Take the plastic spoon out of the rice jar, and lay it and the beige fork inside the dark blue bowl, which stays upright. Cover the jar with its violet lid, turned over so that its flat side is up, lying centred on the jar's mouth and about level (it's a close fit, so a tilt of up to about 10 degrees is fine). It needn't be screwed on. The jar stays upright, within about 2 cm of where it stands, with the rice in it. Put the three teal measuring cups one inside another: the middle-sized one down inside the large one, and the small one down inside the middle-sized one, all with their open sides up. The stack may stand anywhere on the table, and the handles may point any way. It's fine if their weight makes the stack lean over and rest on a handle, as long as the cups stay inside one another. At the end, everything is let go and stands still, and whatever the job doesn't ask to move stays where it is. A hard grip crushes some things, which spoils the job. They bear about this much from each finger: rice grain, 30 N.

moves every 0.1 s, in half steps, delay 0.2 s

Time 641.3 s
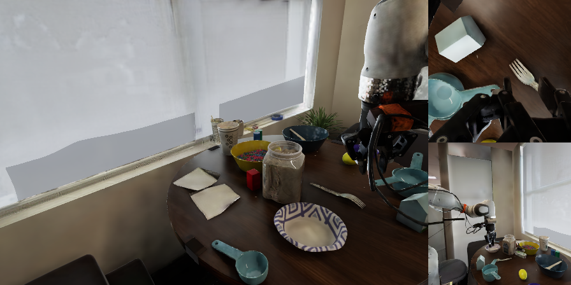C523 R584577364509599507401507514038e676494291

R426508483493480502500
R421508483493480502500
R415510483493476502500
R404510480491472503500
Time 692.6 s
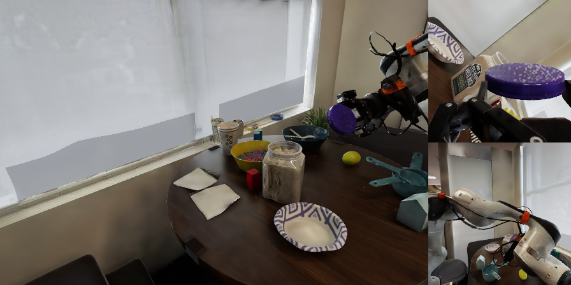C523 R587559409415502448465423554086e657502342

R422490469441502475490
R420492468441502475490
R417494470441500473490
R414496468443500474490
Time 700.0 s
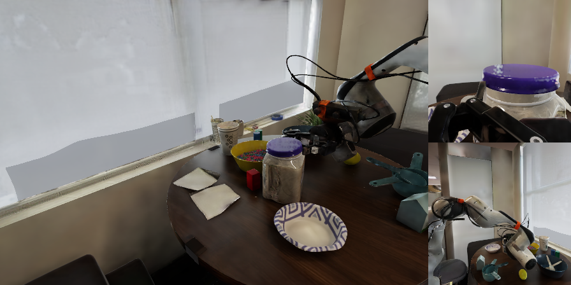C523 R544569392412492452452500588088e646502339

R542458513495496503500
R548448515495496503500
R541454511496494501500
R530464503496494501500
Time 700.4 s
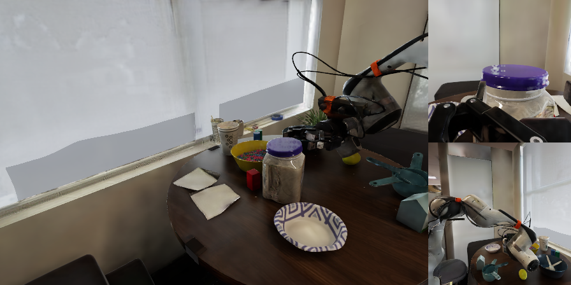C523 R549567395412493453453499588088e647501339

R518476497496494501500
R511484491496494501500
R509488490496494501500
R509488490496494501500
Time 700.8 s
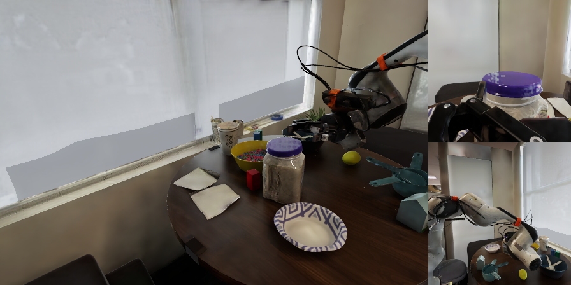C523 R552563398412493454454499589088e649500338

R508490494
R507492498
R504494501
hold
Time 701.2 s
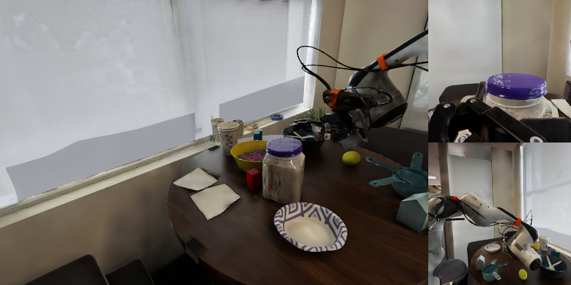C523 R553562397413492452452501588088e649500338

hold
hold
hold
hold
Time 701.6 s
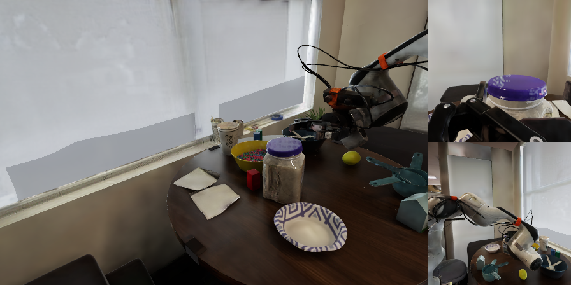C523 R554561397413491451451501587088e649500338

hold
hold
hold
hold
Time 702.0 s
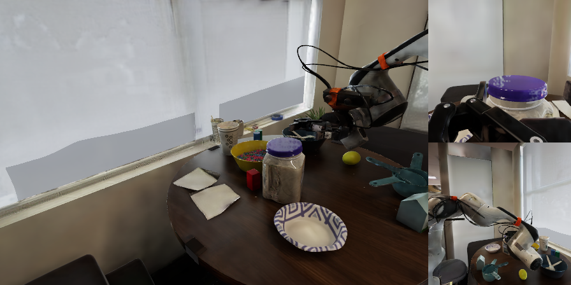C523 R554561397413491451451501587088e649500338

hold
hold
hold
hold
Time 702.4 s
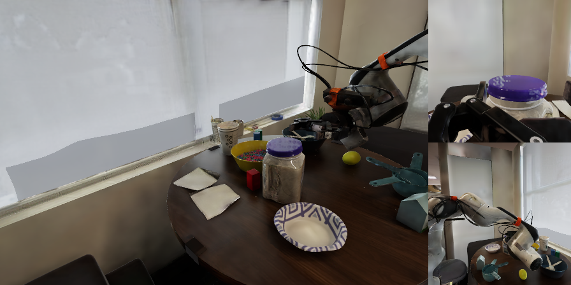C523 R554561397413491451451501587088e649500338

hold
hold
hold
hold
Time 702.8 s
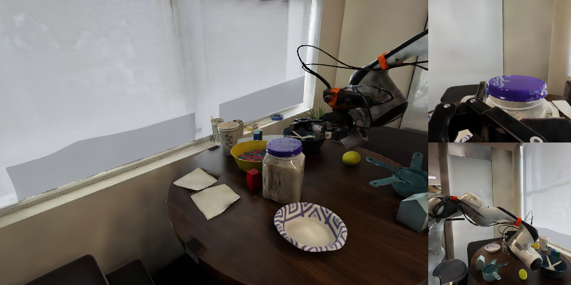C523 R554561397413491451451501587088e649500338

done
